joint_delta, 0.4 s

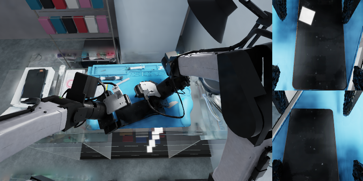R joints 14 117 69 -48 -49 -100, 288 -28 28, -24 72 -65, 94 33 1, 87. L joints -19 85 35 -12 29 43, 256 50 37, 21 -60 -77, -94 -34 1, 89. Camera 53 -8 572, 49 0 -87, -2 -100 -1

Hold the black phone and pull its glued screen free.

R502505507477482496499 L500501500500500500499
